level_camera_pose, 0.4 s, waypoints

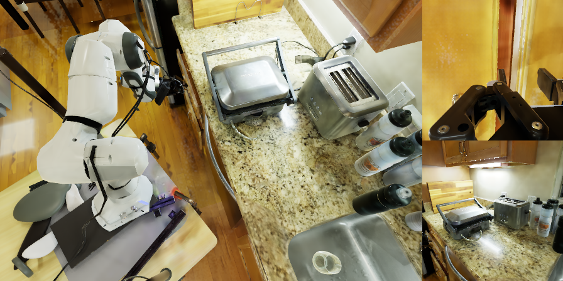R -152 1052 830, 79 55 27, -51 84 -20, 40. Camera 871, 0 90 43, 100 0 0
R462763458579555527449584480040

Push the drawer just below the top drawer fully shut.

R458779455581553525449585484040
